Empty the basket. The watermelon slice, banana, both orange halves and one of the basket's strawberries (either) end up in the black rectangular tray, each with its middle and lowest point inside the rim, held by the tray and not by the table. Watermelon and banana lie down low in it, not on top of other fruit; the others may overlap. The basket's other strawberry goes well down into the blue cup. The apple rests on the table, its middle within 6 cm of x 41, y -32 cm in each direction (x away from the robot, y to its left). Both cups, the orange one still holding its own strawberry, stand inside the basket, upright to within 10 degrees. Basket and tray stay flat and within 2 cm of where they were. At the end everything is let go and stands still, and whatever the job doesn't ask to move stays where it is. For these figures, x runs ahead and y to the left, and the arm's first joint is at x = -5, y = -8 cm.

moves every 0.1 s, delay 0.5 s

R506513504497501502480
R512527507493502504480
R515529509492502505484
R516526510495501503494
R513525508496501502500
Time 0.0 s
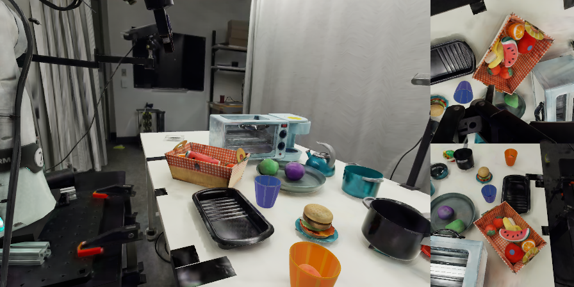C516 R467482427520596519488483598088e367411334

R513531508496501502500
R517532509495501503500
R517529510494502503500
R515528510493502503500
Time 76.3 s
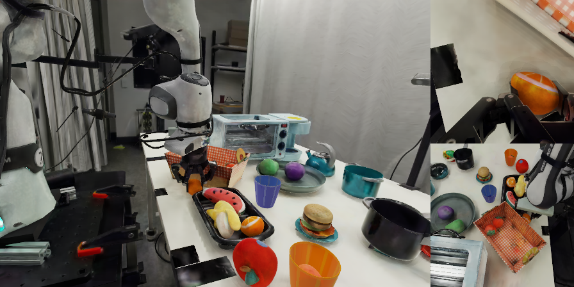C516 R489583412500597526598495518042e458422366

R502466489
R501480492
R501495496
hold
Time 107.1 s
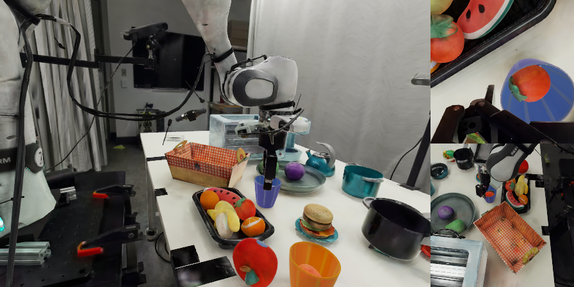C516 R542572400499600500519500598089e459428378

R500501501500500500460
R500501500500500500460
R501501500500500500460
hold
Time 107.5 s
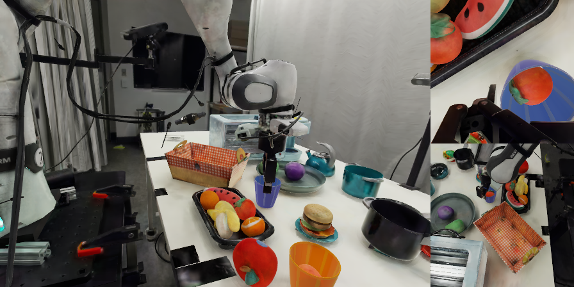C516 R543574400499600500519500598081e460429378

hold
hold
R498489502
R496477504
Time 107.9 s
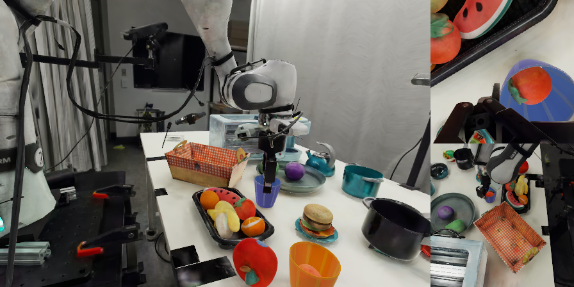C516 R543574400499600500519500598077e459429378

R492456506
R489445506
R488443506
R489446506
R492462504
R494475502
R496493500
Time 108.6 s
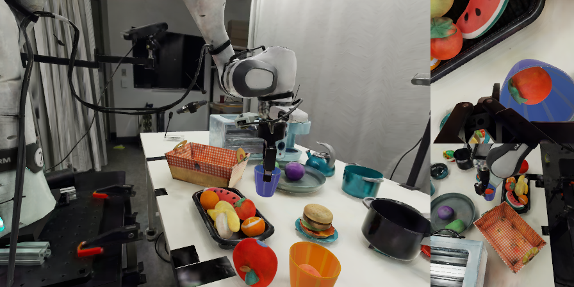C516 R542563403500600500519500598077e455423376

R498498500
R498499499
R499498499
R499498499
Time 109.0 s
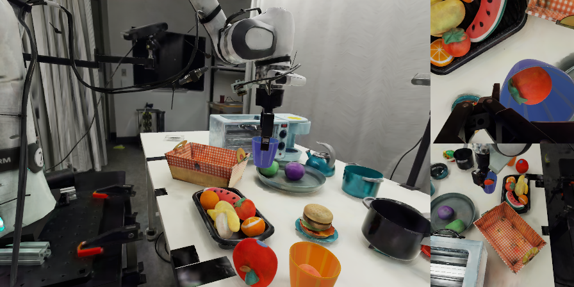C516 R539544405500600500519500598077e445414371

R499498500
R499498500
hold
hold
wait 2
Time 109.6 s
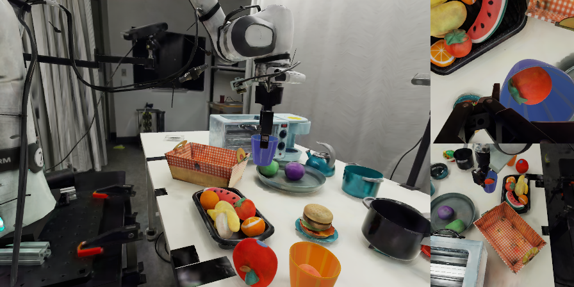C516 R538543405500600500519500598077e444414370

hold
R487497507
R475494515
R469492519
R472493518
R474495516
R472495519
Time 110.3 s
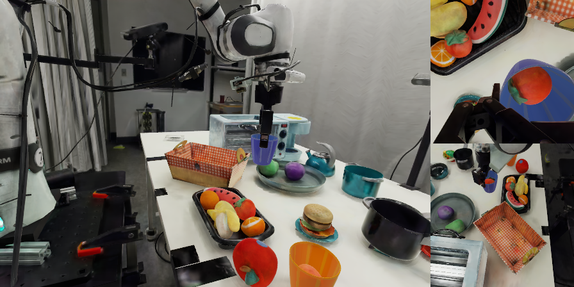C516 R537542406499600500519500598077e443413370

R473497523
R476501524
R479504525
R484510527
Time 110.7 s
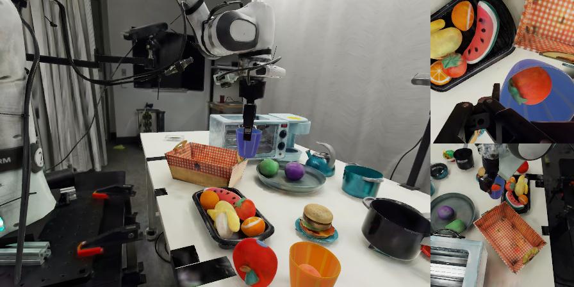C516 R526540413499600500519500598077e437410368

R489516527
R492520528
R494527523
R496531516
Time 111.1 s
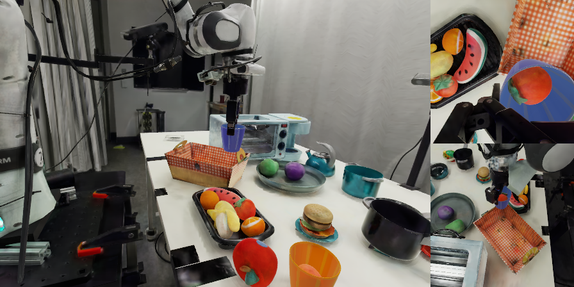C516 R515539422499600500519500598077e433408368

R499534510
R500533508
R500529506
R502526502
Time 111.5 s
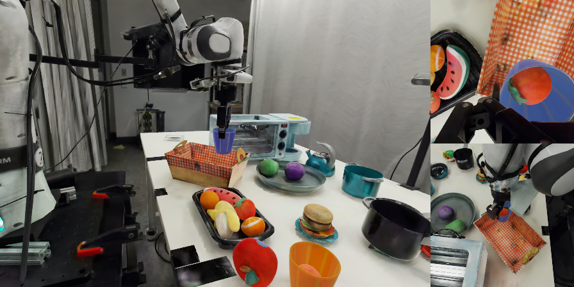C516 R510545433499600499519501598077e435410374

R502522502
R501514502
R501511502
R501510502
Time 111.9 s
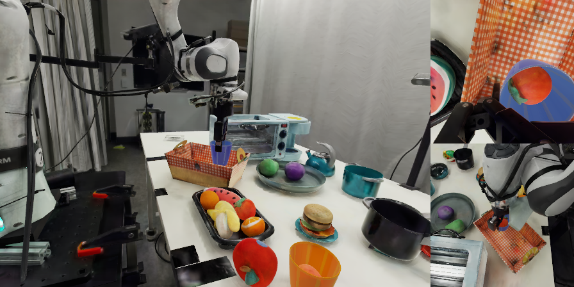C516 R508558436500600499519501598077e439416381

R501511502
R501510502
R501508502
R501505502
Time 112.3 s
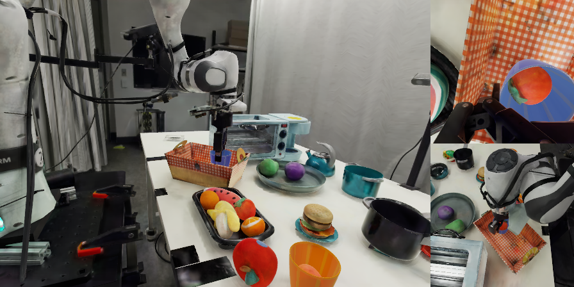C516 R508566436500600499519501598077e443420385

R501506502
R501507502
R501507502
R501504502501500500514
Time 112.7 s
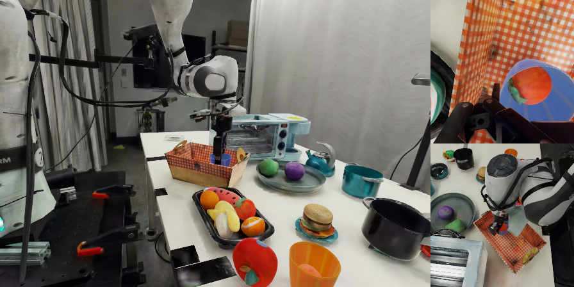C516 R508569436500600499519501598077e444421386

R500501502501500500512
R500501501501500500512
R500501501501500501505
hold
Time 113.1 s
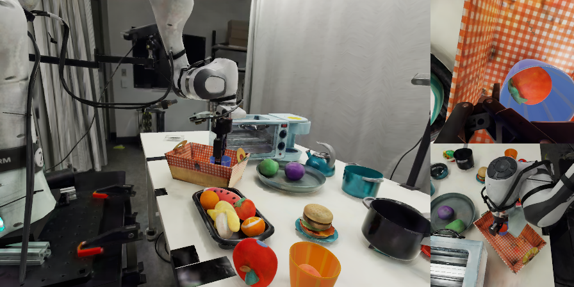C516 R509571436500600499519501598077e445422387

hold
hold
hold
hold
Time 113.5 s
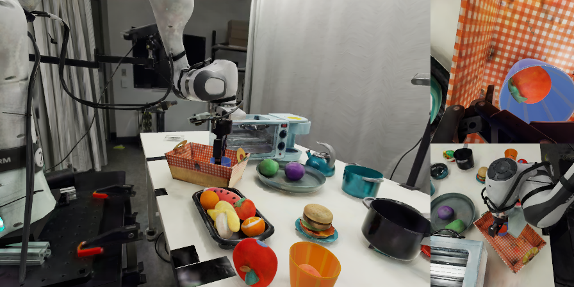C516 R509572437500600500519500598088e445423387

hold
hold
R500486498
R500471497
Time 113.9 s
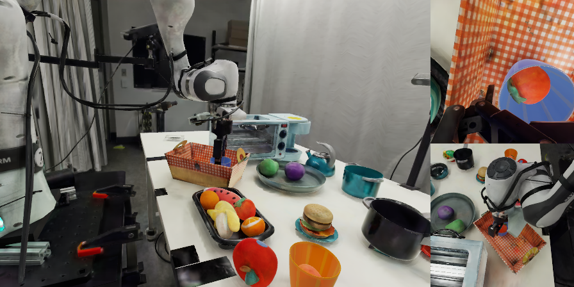C516 R509572437499600500519500598088e445423386

R500464485
R499470474
R501484465
R503488465
R503488466
R504490466
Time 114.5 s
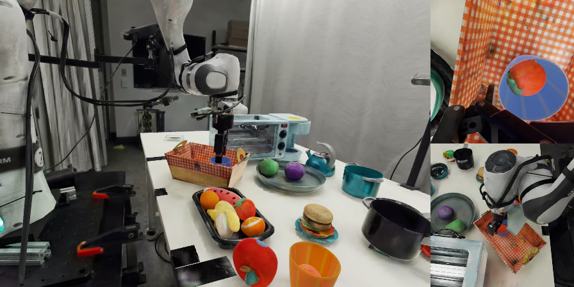C516 R509565436499600501519499598088e443420384

R505492465
R506494465
R507496465
R508498466
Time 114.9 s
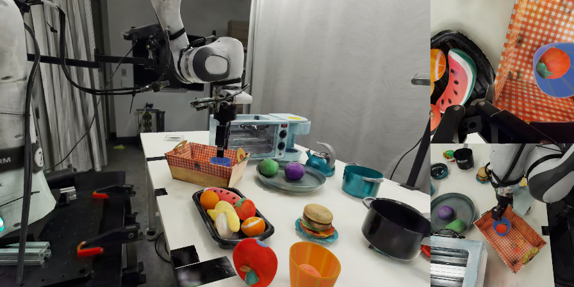C516 R510558423499600500519500598088e439413375

R510500466
R511501466
R510501467
R510502468
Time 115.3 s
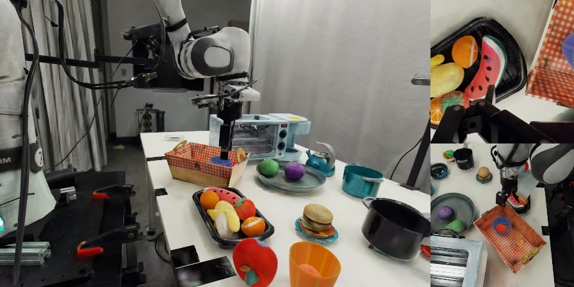C516 R512555409499600500519500598088e438410369

R510502468
R511502467
R511502467
R511503467
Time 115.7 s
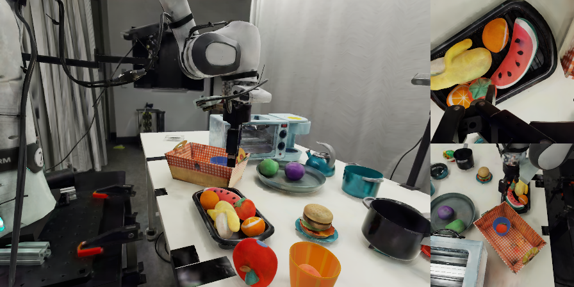C516 R517555395499600500519500598088e438409364

R511503468
R512503468
R513503468
R513502468
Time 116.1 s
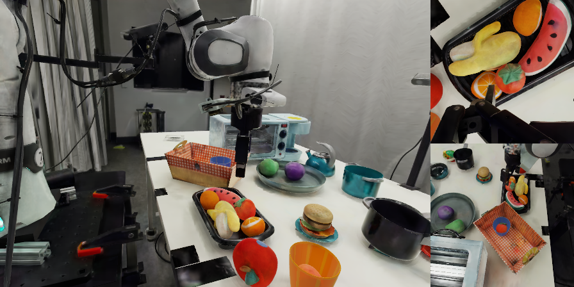C516 R521556381499600500519500598088e440409361

R512502468
R513502468
R515502469
R516502470
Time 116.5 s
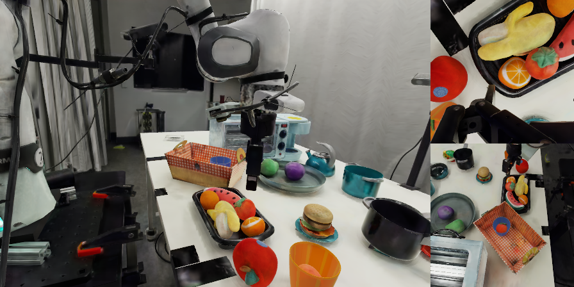C516 R525557367499600500519500598088e443410358

R516502470
R516501469
R517501470
R510501483
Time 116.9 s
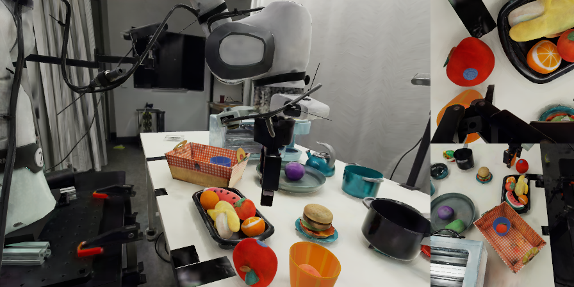C516 R530557354499600500519500598088e446411355

R509501488
R508500488
R511500482
R507501486
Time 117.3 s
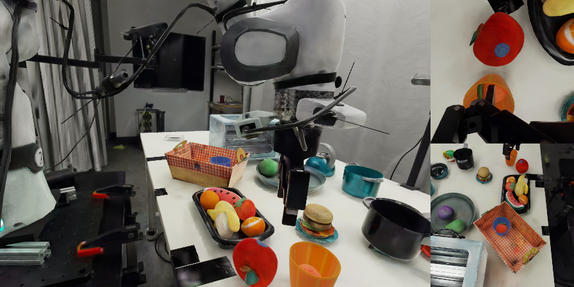C516 R537558340499600500519500598088e451414353

R506501492
R505500495
R505500492
R504500493
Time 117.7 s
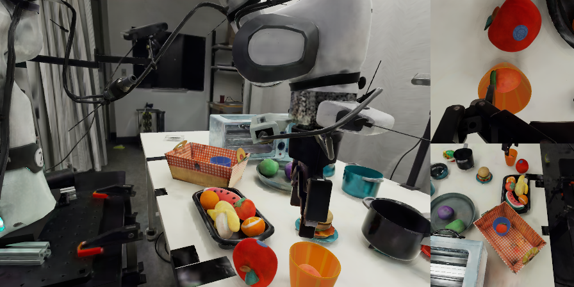C516 R541558334499600500519500598088e454416351

R504500494
R504500495
R504500494
R502501496
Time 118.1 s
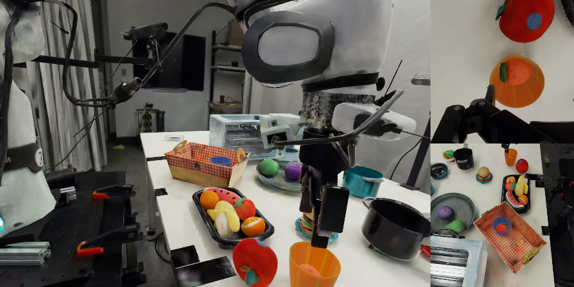C516 R543558330499600500519500598088e456417350

hold
hold
hold
hold
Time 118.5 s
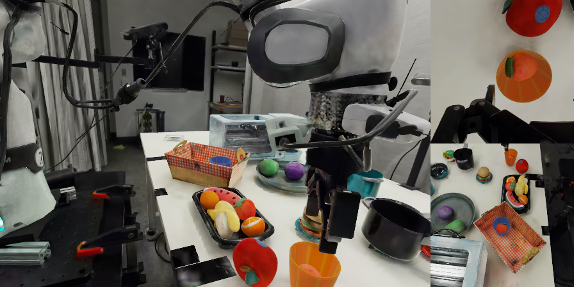C516 R545558327499600500519500598088e457418349

R499512500
R498523500
R499528499
R500521499
R501510499
R500508499
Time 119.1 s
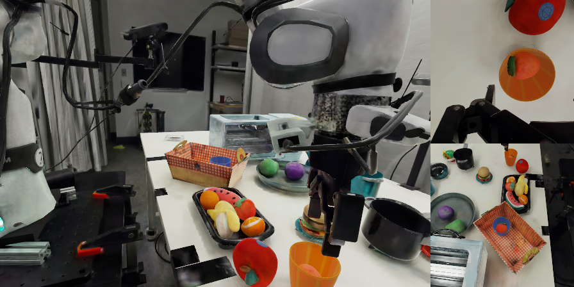C516 R545559327499600501519500598088e458419349

R501510499
R501510500
R501508500
R501506500
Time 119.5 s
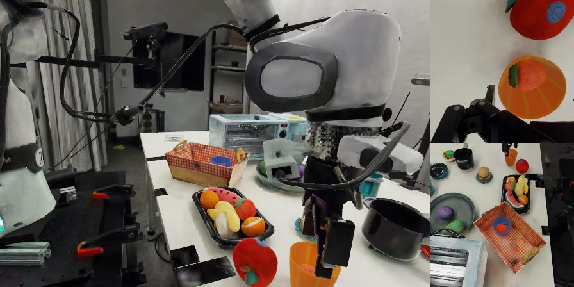C516 R544568326499600500519500598088e463423349

R501507500
R501508500
R501506500
R501502500500500499460
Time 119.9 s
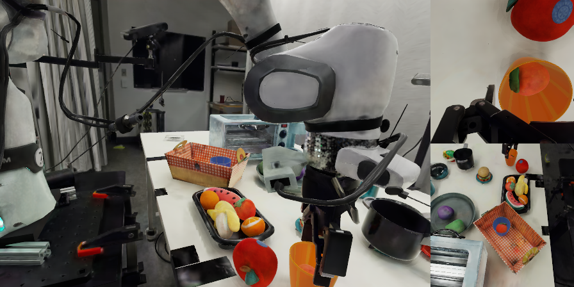C516 R544572326499600500519500598088e465425349

R501500500500500499460
R500500499500500500460
R499500500500500500460
R499500500500500500460
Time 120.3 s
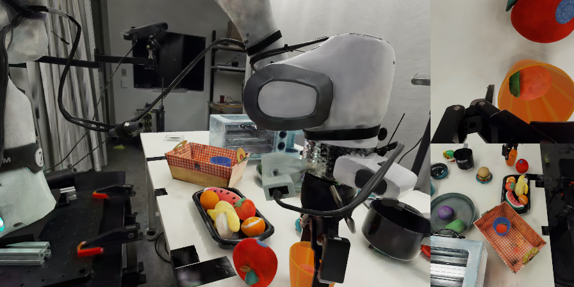C516 R544574326499600500519500598088e466426349

R499500500500500500460
R498488502
R498476504
R497456508
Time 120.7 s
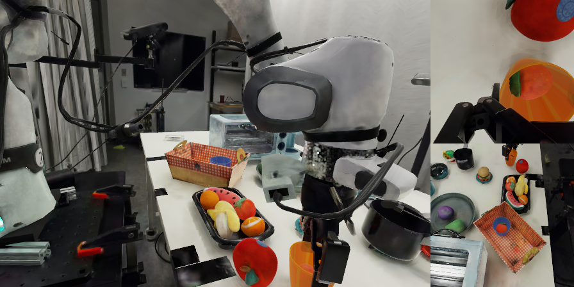C516 R545574326499600500519500598077e466426349

R495447509
R494444510
R494446509
R496462506
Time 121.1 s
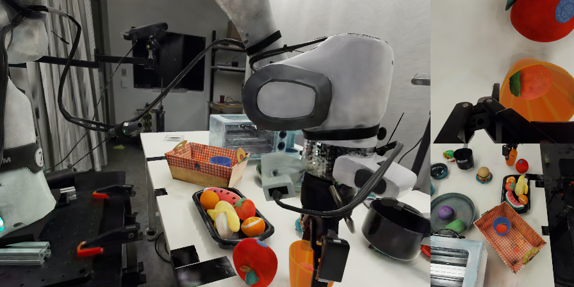C516 R544572327500600501519499598077e464425349

R497477503
R499494500
hold
hold
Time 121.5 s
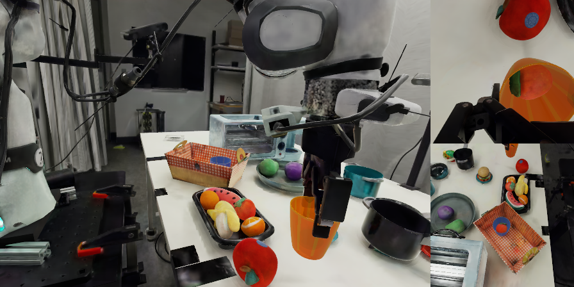C516 R543551331500600501519499598077e452415349

hold
hold
hold
hold
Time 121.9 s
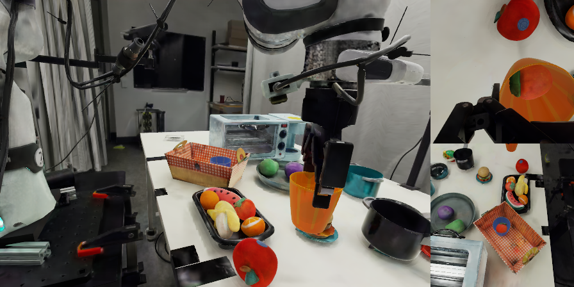C516 R542543332499600501519499598077e446411349

hold
R493500513
R487500527
R483500534
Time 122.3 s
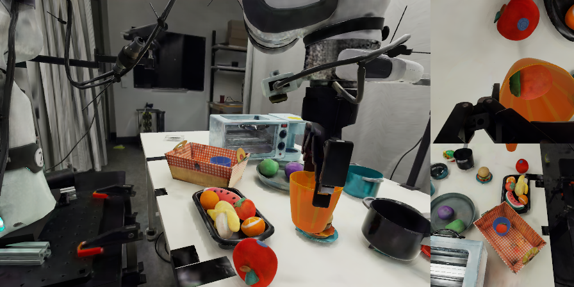C516 R542543332499600500519500598077e446410349

R484500531
R484501528
R484500531
R484500533
R484500531
R484500531
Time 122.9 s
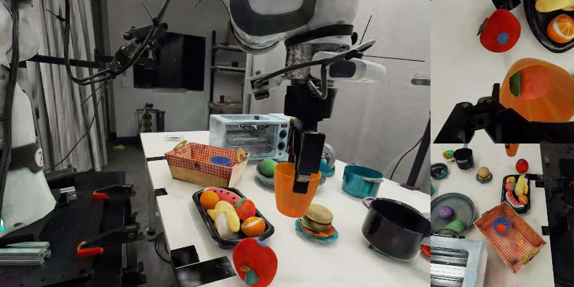C516 R538543343499600500519500598077e442408350

R484500532
R484500532
R484500531
R484500531
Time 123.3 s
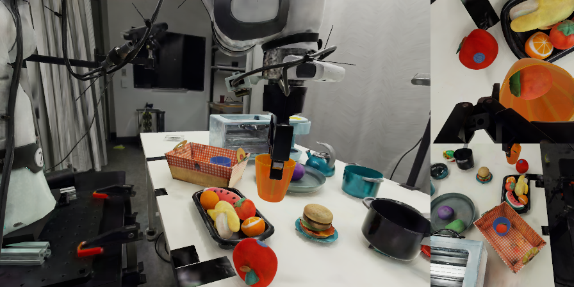C516 R531543355499600500519500598077e437406352

R484500531
R484500532
R484500532
R484499532
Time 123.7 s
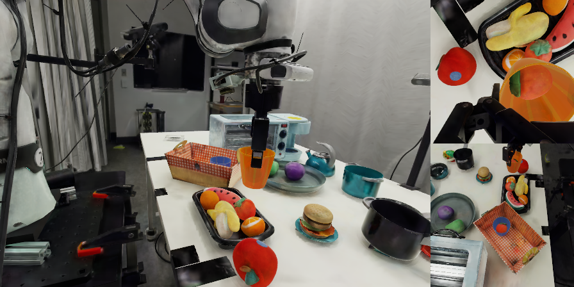C516 R525543369499600500519500598077e433405353

R484499531
R484499531
R484499531
R484499531
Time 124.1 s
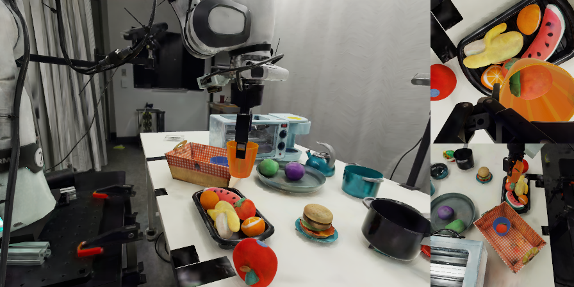C516 R518542382499600500519500598077e430404355

R484500532
R484501532
R484501532
R485502532
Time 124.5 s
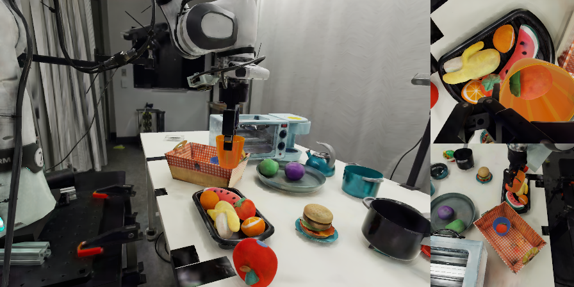C516 R512542395499600500519500598077e428404357

R485503532
R485504532
R485505532
R485505532
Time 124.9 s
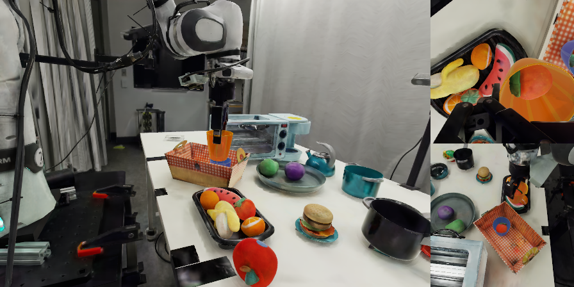C516 R505542409499600500519500598077e427404359

R486506532
R486506533
R486507533
R485506533
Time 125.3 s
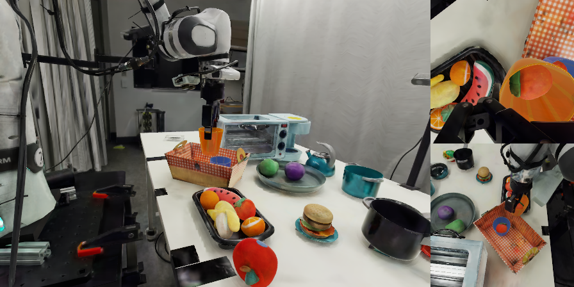C516 R499543422499600500519500598077e427405363

R487516527
R490525523
R493529518
R497530512
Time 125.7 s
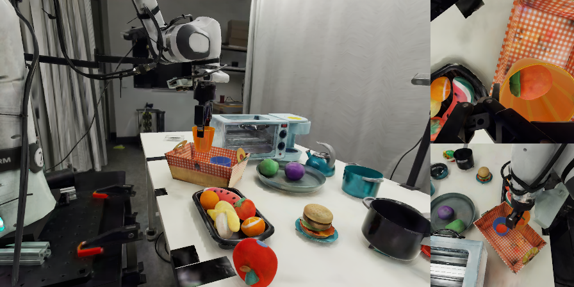C516 R492545435499600500519500598077e429406368

R499528505
R502528500
R502523501
R501513502
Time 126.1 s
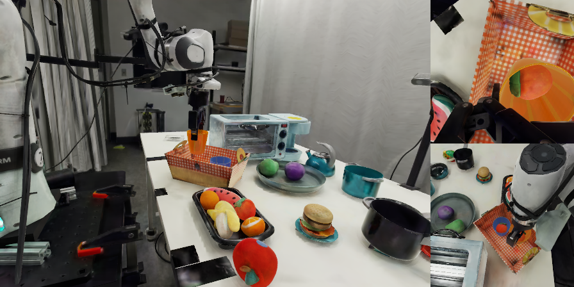C516 R487552445499600500519500598077e432410374

R500510502
R500510501
R501512501
R501510502
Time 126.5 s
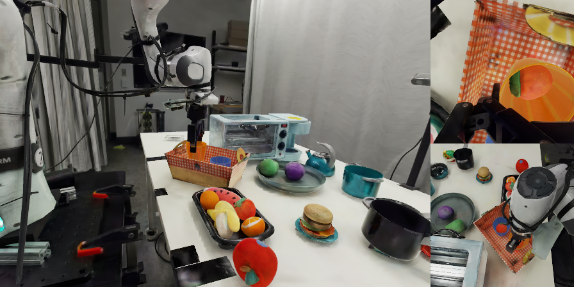C516 R486563447499600500519500598077e438415381

R501508502
R500506501
R501507501
R501507501
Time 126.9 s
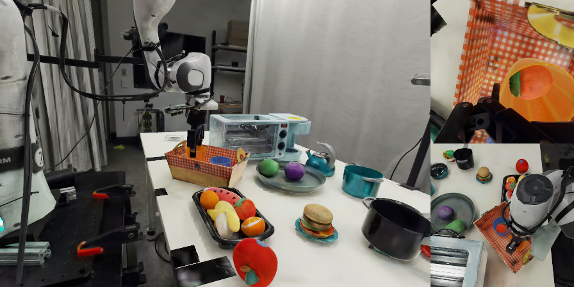C516 R486567447499600500519500598077e440417383

R501506501
R500503501500500500514
R500501501500500500511
R500501501500500500511
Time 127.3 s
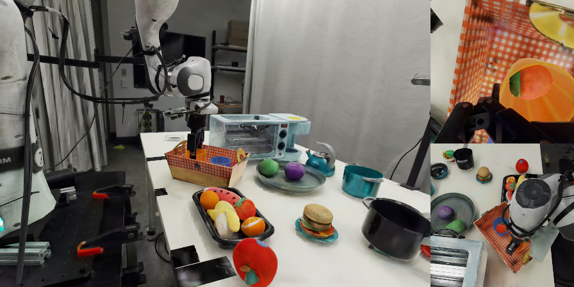C516 R486570447499600500519500598077e441419384

R500501501500500500510
hold
hold
hold
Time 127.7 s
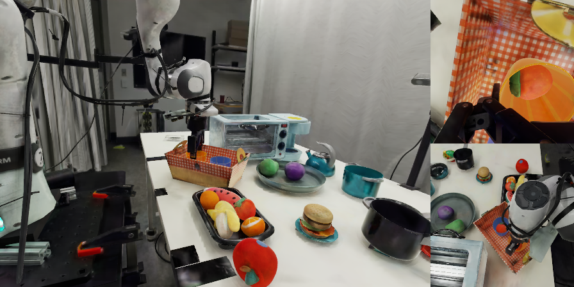C516 R486571447499600500519500598078e442419385

hold
hold
R500486500
R500472500
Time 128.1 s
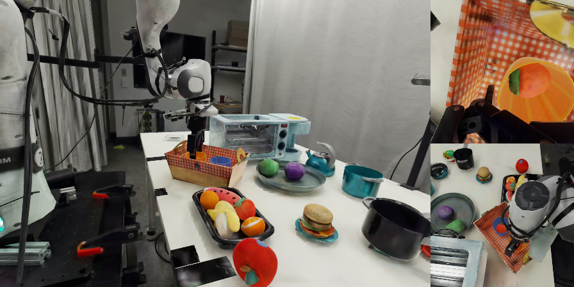C516 R486571448499600500519500598089e441419385

R499455499
R498450498
R498450498
R498450498
R498465498
R498479498
R499496499
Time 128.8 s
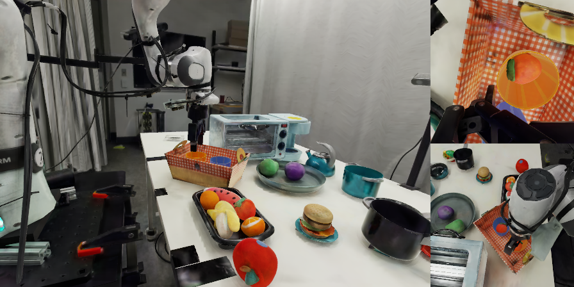C516 R487559448500600500519500598089e436414380

hold
hold
hold
hold
